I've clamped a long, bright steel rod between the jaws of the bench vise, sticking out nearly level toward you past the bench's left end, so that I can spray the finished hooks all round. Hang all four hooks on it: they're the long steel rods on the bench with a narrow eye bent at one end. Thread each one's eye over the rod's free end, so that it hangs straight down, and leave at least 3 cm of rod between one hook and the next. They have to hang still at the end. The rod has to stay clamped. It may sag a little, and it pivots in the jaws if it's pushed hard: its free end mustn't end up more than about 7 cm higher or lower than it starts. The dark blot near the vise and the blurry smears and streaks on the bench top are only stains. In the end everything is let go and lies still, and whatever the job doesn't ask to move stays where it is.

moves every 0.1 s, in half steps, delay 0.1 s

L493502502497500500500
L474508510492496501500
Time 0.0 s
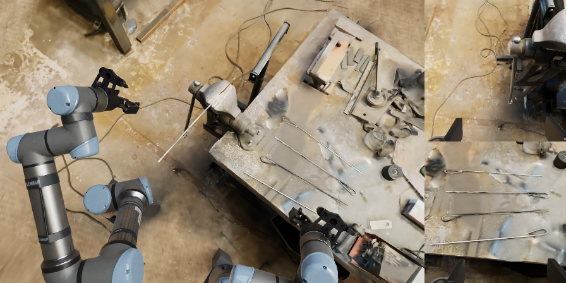C575 R582735252528588539582500442088 L429734355527588540583500445088

L445518518482492501500
L408526526470488502500
L371536527458484498500
L336540523448482494500
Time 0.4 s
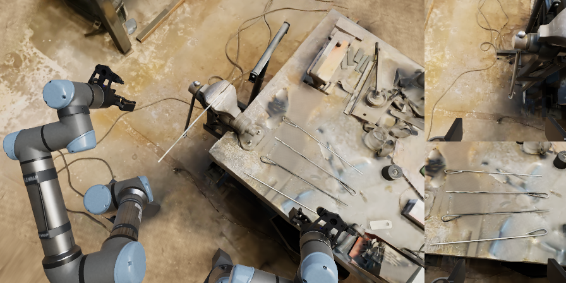C575 R582735252528588539582500442088 L423736357525590534585497447088

L308542510440480485500
L287536494435478476500
L275528471432476464500
L271516450433476452500
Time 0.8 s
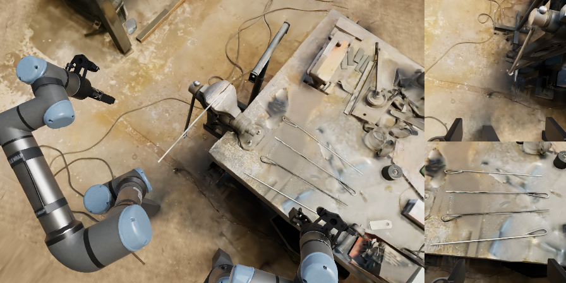C575 R582735252528588539582500442088 L401741359527595514588481457088

L274500430439474441500
L282484413450474432500
L297468402460474425500
L312456393471472421500
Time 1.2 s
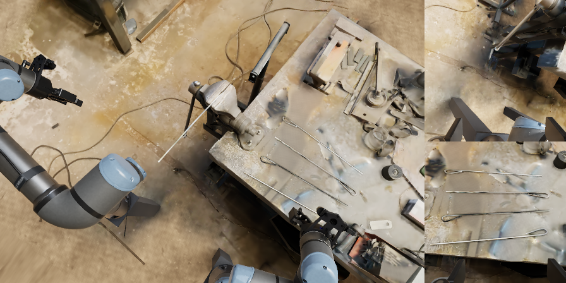C575 R582735252528588539582500442088 L373742352547588493584452475088

L330446392481472421500
L350442396490472426500
L371442405498476435500
L397448420502478446500
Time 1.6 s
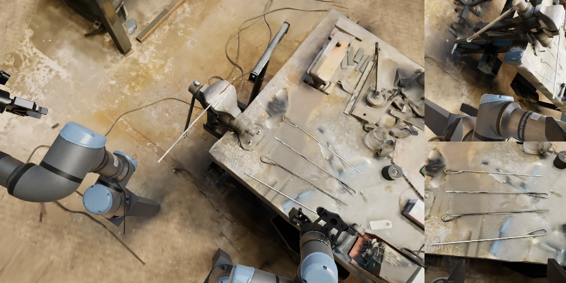C575 R582735252528588539582500442088 L352737340574567492566426490088

L425460440504484460500
L452474461503490474500
L472484478501494486500
L484492488501496493500
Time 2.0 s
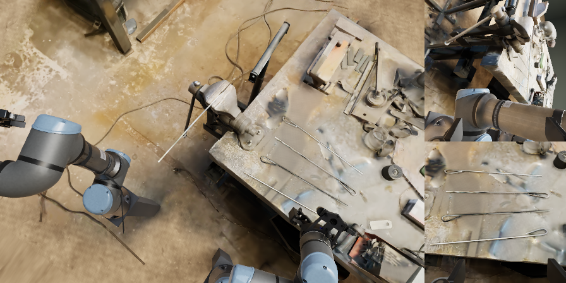C575 R582735252528588539582500442088 L342731332585552498552415494088

L492496494
L495498496
hold
hold
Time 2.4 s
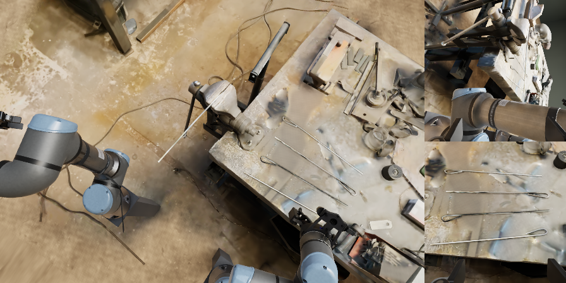C575 R582735252528588539582500442088 L341731331586550500550414494088

R503504502499502502500
R510516510499510504500
R518536522498522512500
R531558535498538519500
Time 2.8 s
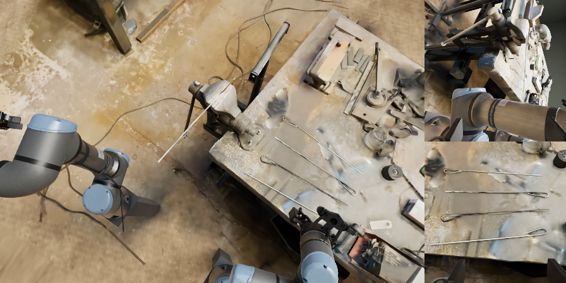C575 R583736252528588539581500441088 L341731331586550500550414494088

R545586546496554527500
R559614555495568535500
R570640556494582539500
R580664554493592543500
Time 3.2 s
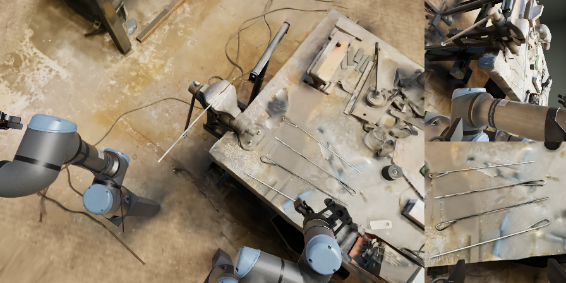C575 R588745257526591532567507426088 L341731331586550500550414494088

R588684544491602544500
R591700534491608544500
R592712520489612542500
R589718507489612540500
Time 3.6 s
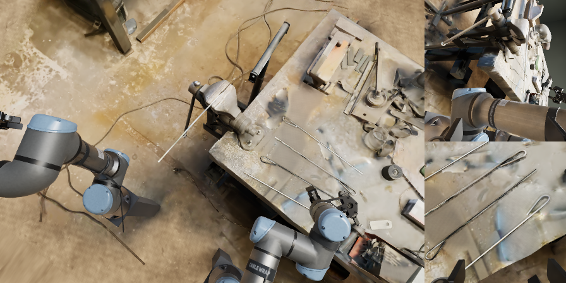C575 R598766263519596519530513406088 L341731331586550500550414494088

R582716494486610537500
R573708482487604533500
R562692473486596530500
R551670469487584526500
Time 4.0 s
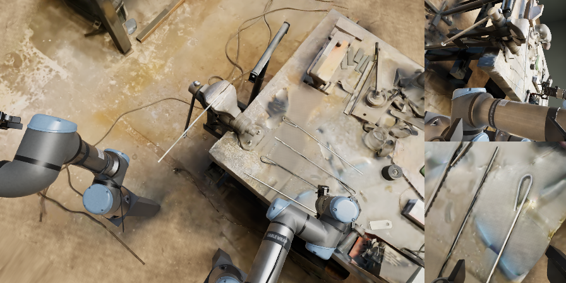C575 R608791263509599508483509402088 L341731331586550500550414494088

R538640469489568520500
R526604474492550514500
R515568484495532509500
R507540491496518505500
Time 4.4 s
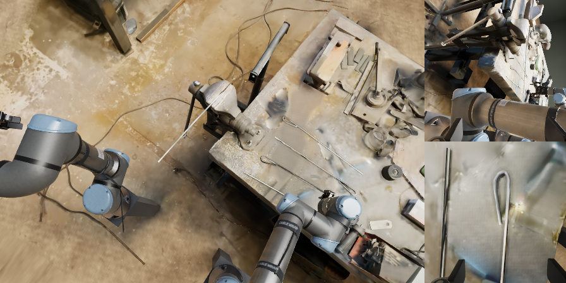C575 R613809260502600501454502411088 L341731331586550500550414494088

R504520495498510503500
R501510498
R501506498
hold
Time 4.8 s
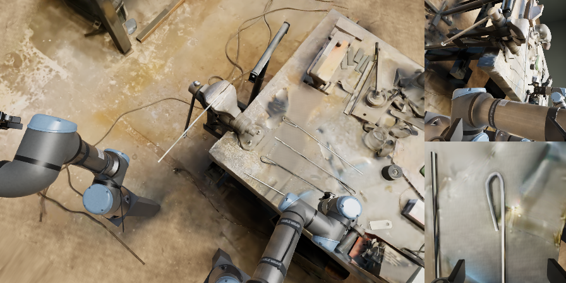C575 R614812259500600500449500414088 L341731331586550500550414494088

hold
hold
hold
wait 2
R495508503500500500460
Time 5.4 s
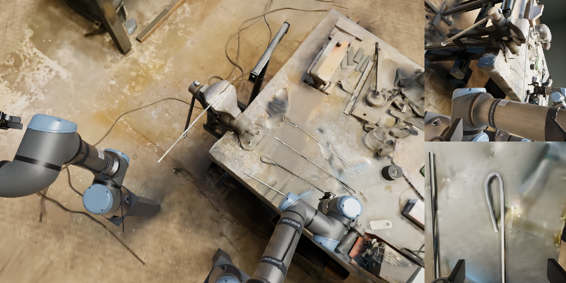C575 R614813259500600500448500414088 L341731331586550500550414494088

R491516505500498500460
R488526506500498500460
R485532506
R488528503500500500461
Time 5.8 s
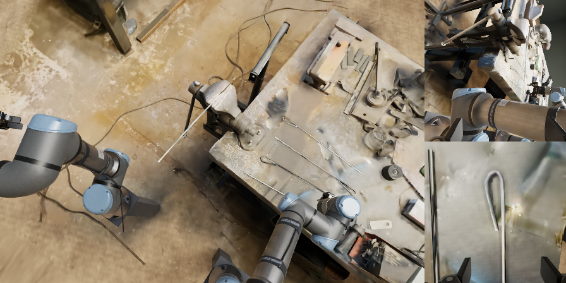C575 R613814259500600500449500414070 L341731331586550500550414494088

R489528504500500500475
R490526503500500500489
R493526502500500500490
R493526502
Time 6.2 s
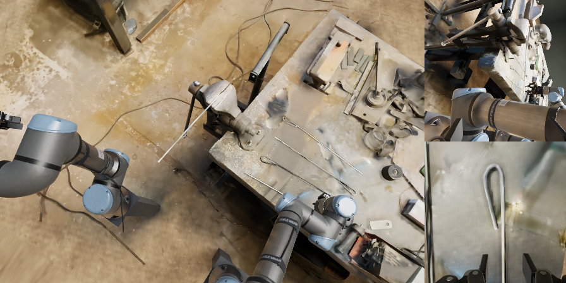C575 R612817260500600500449500414039 L341731331586550500550414494088

R496526502
R496524502
R497522500
R497520500
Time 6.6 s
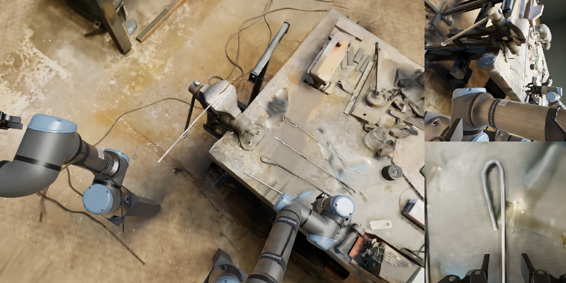C575 R612820260500600500449500414038 L341731331586550500550414494088

R497518500
R498518499
R498516499
R500514500
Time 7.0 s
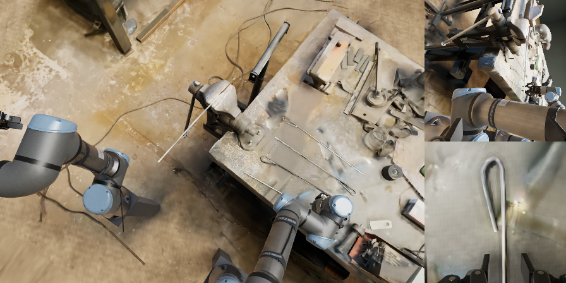C575 R612822260500600500449500414038 L341731331586550500550414494088

R500514500
R500512500
R498510499
R498510499
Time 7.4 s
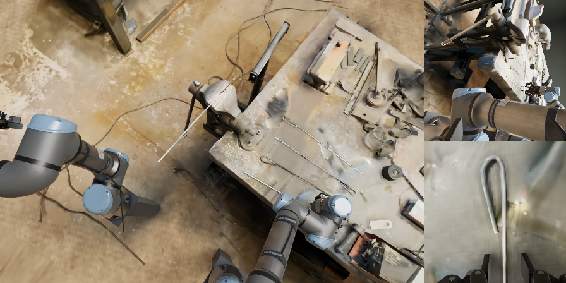C575 R612824260500600500449500414038 L341731331586550500550414494088

R498510499
R498510499
R500510500
R500510500
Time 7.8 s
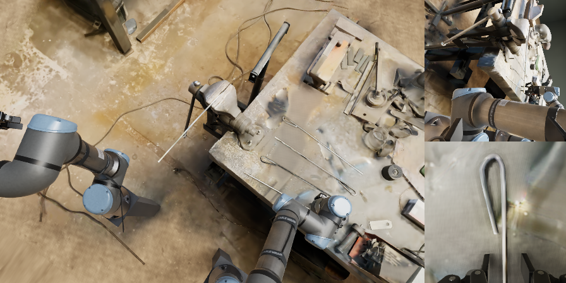C575 R612825260500600500449500414038 L341731331586550500550414494088

R500510500
R498510499
R498510499
R498510499
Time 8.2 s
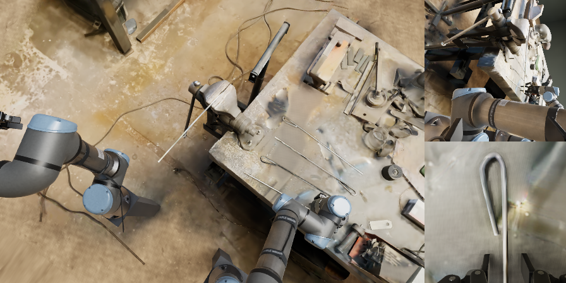C575 R612826260500600500449500414038 L341731331586550500550414494088

R498508499
R498506499
R500504500
R500502500
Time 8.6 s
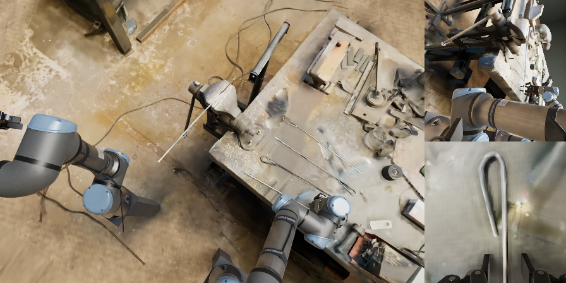C575 R612827260500600500449500414038 L341731331586550500550414494088

hold
hold
R498500499500500500463
R498500499500500500463
R498500499500500500463
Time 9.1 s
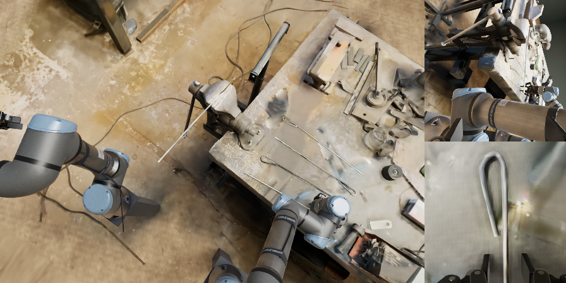C575 R612827260500600500449500414038 L341731331586550500550414494088

hold
R498502499500500500473
R498504499500500500488
R497498498500500500495
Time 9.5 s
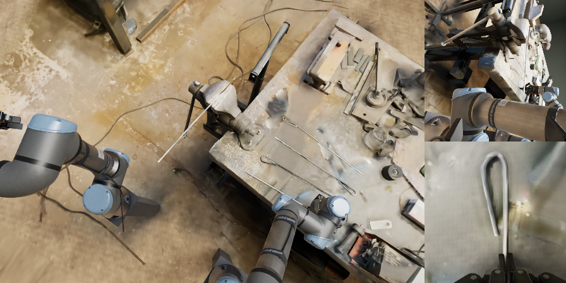C575 R612827260500600500449500414006 L341731331586550500550414494088

R497498498500500500495
R498498499499500502495
hold
hold
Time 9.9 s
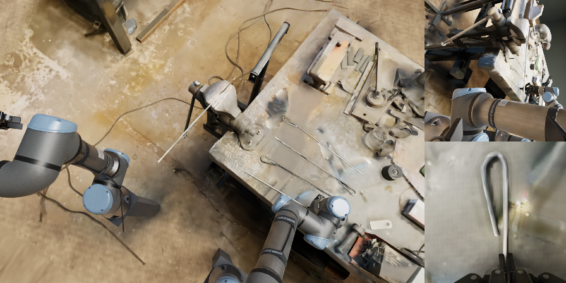C575 R611827260500600500449500414006 L341731331586550500550414494088

hold
hold
R500486500
R500474500
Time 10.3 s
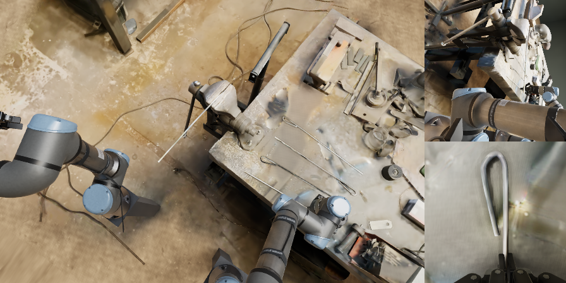C575 R611827260500600500449500414006 L341731331586550500550414494088

R500468500
R503456502
R503452502
R503454502
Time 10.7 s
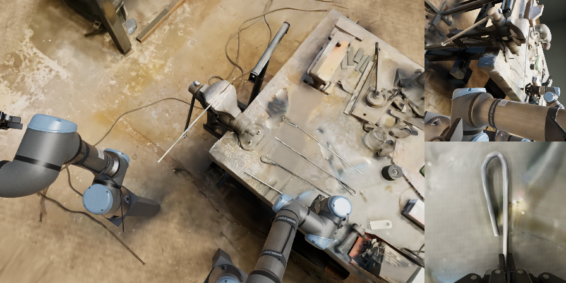C575 R611824260499600499449499414006 L341731331586550500550414494088

R503464502
R503474502
R502484501
R502490501
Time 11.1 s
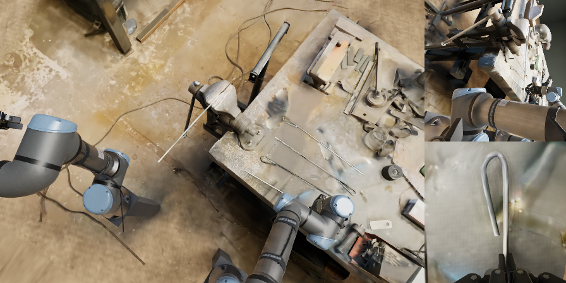C575 R611820260499600499449499414006 L341731331586550500550414494088

R502492501
R502496501
hold
hold
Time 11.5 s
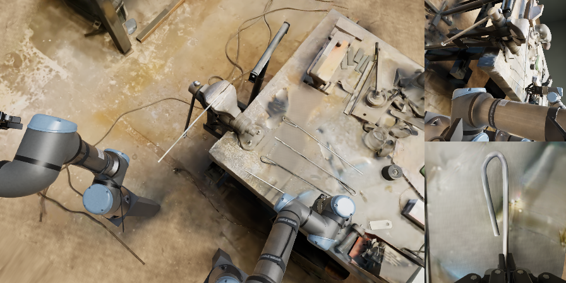C575 R611819260500600500449500414006 L341731331586550500550414494088

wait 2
R485500509498496499495
R446492529493490499495
R390482551487482500495
R332468566478474498495
R284458568473466496495
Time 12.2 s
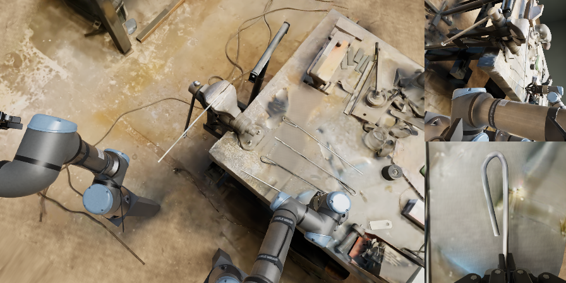C575 R606818263500600498452498412006 L341731331586550500550414494088

R258450560468460492495
R308460539475468493495
R318460523476468491495
R342464509477472490495
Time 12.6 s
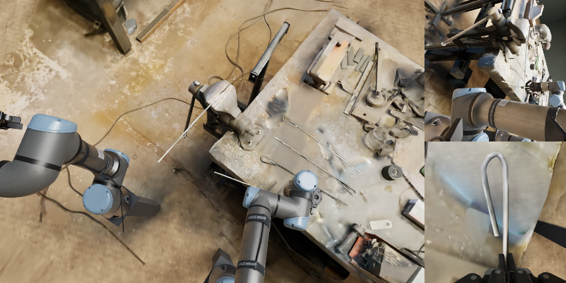C575 R580812271503599487465488407006 L341731331586550500550414494088

R371470502482476491495
R409480499488484493495
R444488496492490494495
R470494496495494496495
